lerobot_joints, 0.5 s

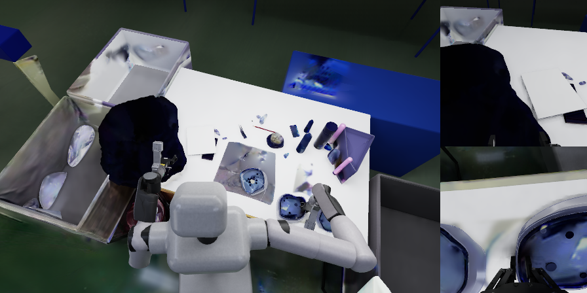R joints -70 72 38 -99 -64 -54 32, 190 -511 19, 0 0 -100, 43 90 1, 13. L joints 8 17 1 -124 -23 60 7, 468 229 174, 80 -10 -60, -13 -99 0, 70. Camera -143 -33 1335, 50 -2 -87, -4 -100 0
{"right_j1.pos": -69.8, "right_j2.pos": 71.7, "right_j3.pos": 38.1, "right_j4.pos": -98.5, "right_j5.pos": -63.9, "right_j6.pos": -54.4, "right_j7.pos": 32.2, "right_grip.pos": 19, "left_j1.pos": 8.0, "left_j2.pos": 17.3, "left_j3.pos": 1.4, "left_j4.pos": -124.4, "left_j5.pos": -23.0, "left_j6.pos": 60.3, "left_j7.pos": 6.7, "left_grip.pos": 100}

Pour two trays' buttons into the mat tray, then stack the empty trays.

{"right_j1.pos": -69.3, "right_j2.pos": 73.2, "right_j3.pos": 35.4, "right_j4.pos": -97.5, "right_j5.pos": -64.6, "right_j6.pos": -52.0, "right_j7.pos": 30.9, "right_grip.pos": 8, "left_j1.pos": 8.0, "left_j2.pos": 17.3, "left_j3.pos": 1.4, "left_j4.pos": -124.4, "left_j5.pos": -23.0, "left_j6.pos": 60.3, "left_j7.pos": 6.7, "left_grip.pos": 100}
